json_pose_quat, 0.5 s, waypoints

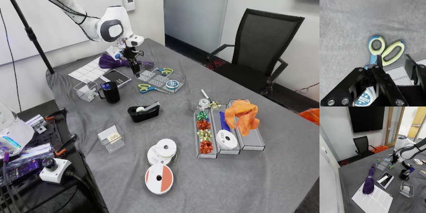R 620 58 112, 8 -12 -99, 13 99 -10, 39. Camera 268 -724 632, 39 62 -68, 82 -57 -6
{"arm": {"position": [0.620, 0.058, 0.112], "rotation": [0.046, 0.064, 0.995, -0.056], "gripper": 0.039}}

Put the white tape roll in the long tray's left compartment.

{"arm": {"position": [0.413, 0.153, 0.147], "rotation": [0.034, -0.170, 0.979, -0.105], "gripper": 0.040}}
